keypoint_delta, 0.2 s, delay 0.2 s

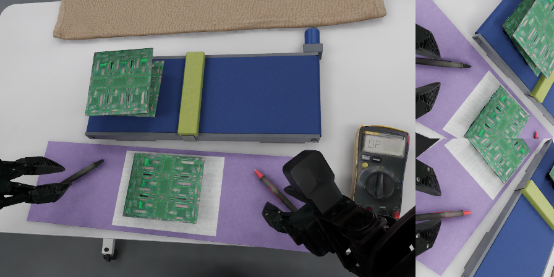R 13 698 144, -42 80 43, 80 10 59, 37. L -416 701 202, 54 80 26, 56 -11 -82, 38. Camera 752, -16 92 35, 99 17 0

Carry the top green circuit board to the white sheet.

R509503497504507494507500505 L493502500493508495494500507
